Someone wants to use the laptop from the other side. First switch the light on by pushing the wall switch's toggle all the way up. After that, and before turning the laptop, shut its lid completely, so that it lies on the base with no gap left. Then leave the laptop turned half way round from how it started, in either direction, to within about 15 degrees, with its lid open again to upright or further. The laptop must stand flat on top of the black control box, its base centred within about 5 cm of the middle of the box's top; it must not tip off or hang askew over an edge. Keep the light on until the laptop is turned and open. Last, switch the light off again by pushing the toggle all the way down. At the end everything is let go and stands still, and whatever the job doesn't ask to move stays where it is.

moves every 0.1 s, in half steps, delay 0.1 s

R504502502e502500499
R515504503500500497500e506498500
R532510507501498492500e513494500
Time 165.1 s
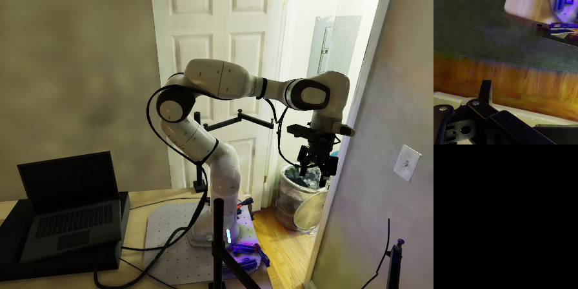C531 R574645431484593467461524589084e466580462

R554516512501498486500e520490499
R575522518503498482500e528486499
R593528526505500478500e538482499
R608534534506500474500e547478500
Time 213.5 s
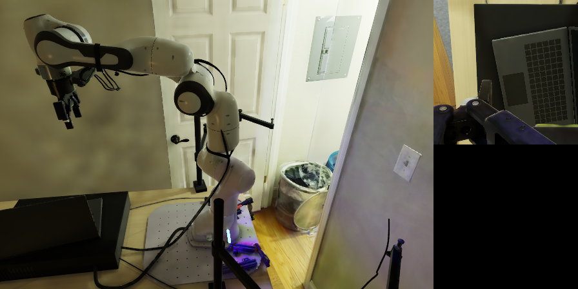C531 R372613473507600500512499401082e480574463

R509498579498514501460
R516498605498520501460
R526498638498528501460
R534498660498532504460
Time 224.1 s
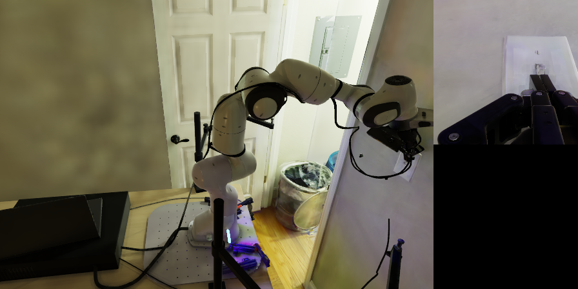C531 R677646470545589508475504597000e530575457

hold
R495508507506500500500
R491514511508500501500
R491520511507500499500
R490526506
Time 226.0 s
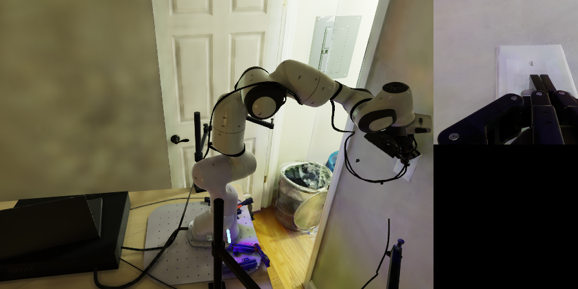C531 R676650472546588512475499597000e529575458

R498522501
R500518500
R500516500
R501510502
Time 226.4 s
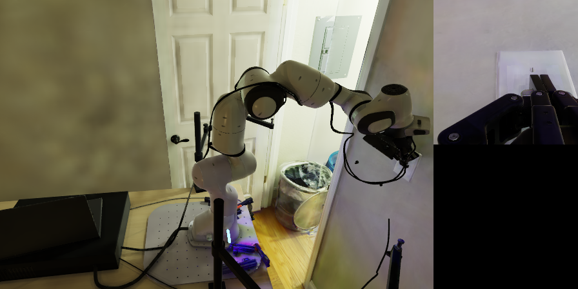C531 R675652472546588512475500597000e529575458

R503504503
R503500503
R501500504
R490496501501500502540
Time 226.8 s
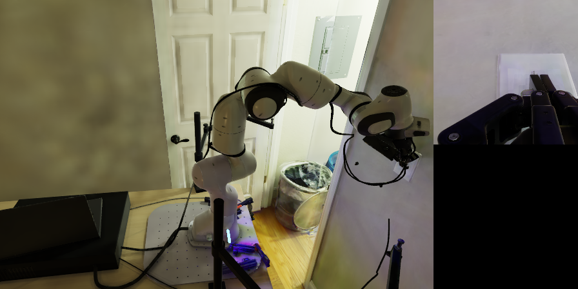C531 R675653471546588512474500597000e530575457

R479490497501500502540
R458480491501500502540
R436470483498500501540
R407460474493500501540
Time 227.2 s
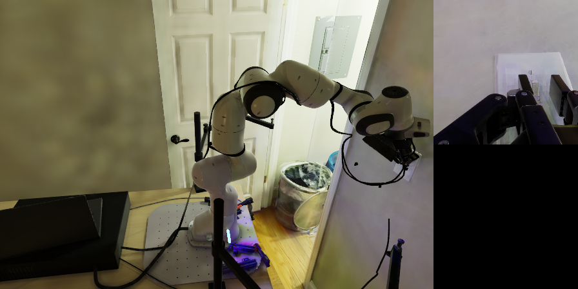C531 R674652471546587516474496597026e528574461

R383452471488502502540
R376448469486502502540
R375442473487502500535
R392452481490500501526
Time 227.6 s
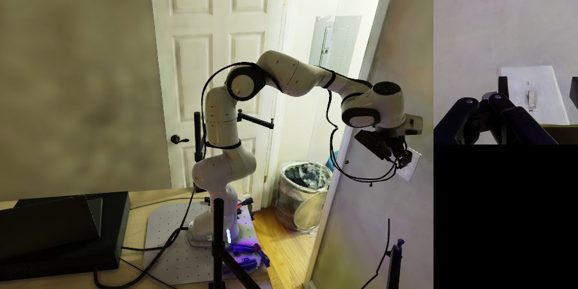C531 R662646467546588515475496597062e517573479

R410466490493500501517
R438484498496498501508
R460496505
R474502509
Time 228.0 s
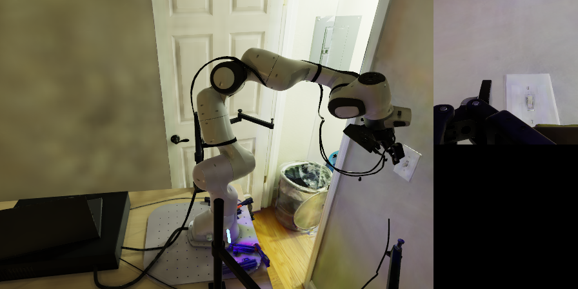C531 R652640463547588511477501597084e507575490

R482504513503494503500
R485502513503494503500
R488500513504494502500
R489500509
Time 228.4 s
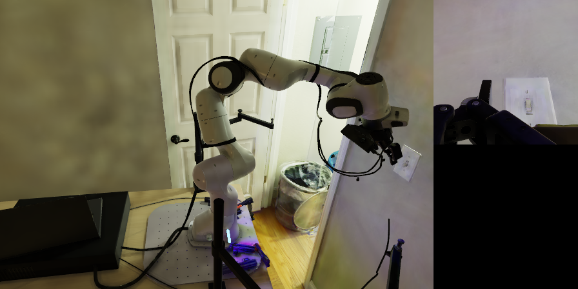C531 R650641464546588511476501597084e506575492

R492498506
R494500502
hold
hold
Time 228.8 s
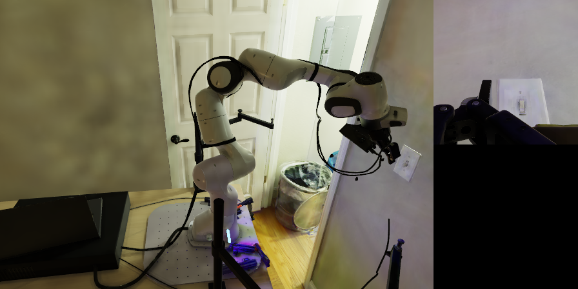C531 R649640465546588512474500597084e505576493

hold
hold
hold
hold
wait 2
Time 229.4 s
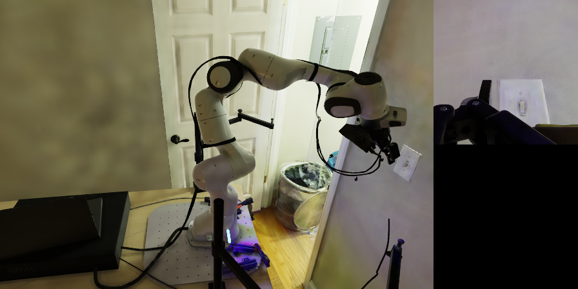C531 R648641465546588512475500597084e505576493

hold
hold
hold
hold
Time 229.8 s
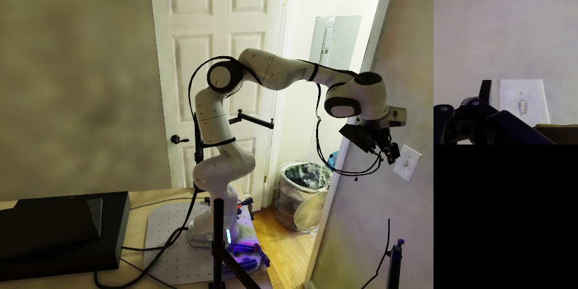C531 R648641465546588512475500597084e505576493

hold
hold
hold
hold
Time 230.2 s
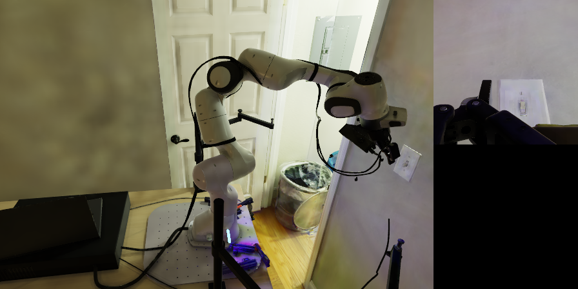C531 R648641465546588512475500597084e505576493

hold
hold
hold
hold
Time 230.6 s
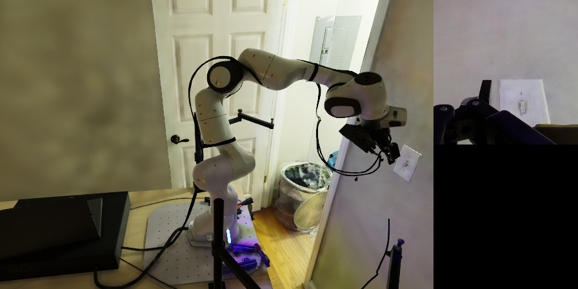C531 R648641465546588512475500597084e505576493

done
